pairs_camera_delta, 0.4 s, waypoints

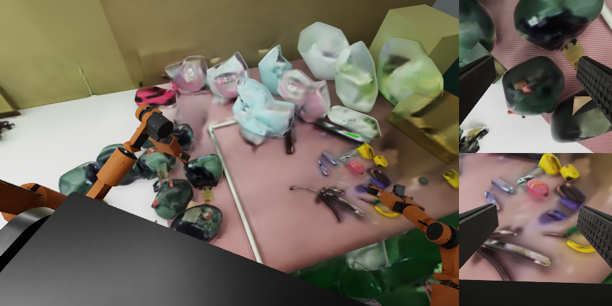R 578 137 834, 24 -17 96, 95 26 -19, 73. L -211 32 896, 7 44 90, 92 32 -23, 73. Base. Head 20 53. Camera 968, 0 -61 -80

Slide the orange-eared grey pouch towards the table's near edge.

R: position x=+0 y=+17 z=+22 rotation rx=+0.0 ry=+0.1 rz=-0.1 | L: position x=+0 y=+17 z=+22 rotation rx=+0.0 ry=-0.1 rz=+0.0 | base forward=+0 left=+0 turn_left=+0.0 | head pan=-0.1 tilt=+0.0
